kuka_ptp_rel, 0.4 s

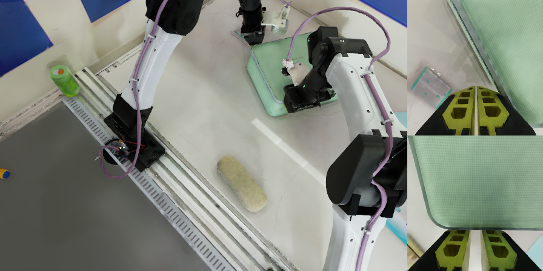R joints 42 139 129 -73 -2 -20, 366 35 70, 5 12 -99, 89 -45 -1, 10. L joints 1 128 108 -58 15 56, 481 268 63, 18 -25 -95, -82 -57 -1, 0. Camera -89 -55 692, 31 30 -90, 71 -70 1

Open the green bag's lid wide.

R: PTP_REL {A1 0.04, A2 -0.04, A3 -0.14, A4 0.02, A5 0.03, A6 0.12}
R: GRIP(0.5)
L: PTP_REL {A1 0.12, A2 -0.11, A3 -0.19, A4 0.18, A5 0.12, A6 0.37}
L: GRIP(0.3)
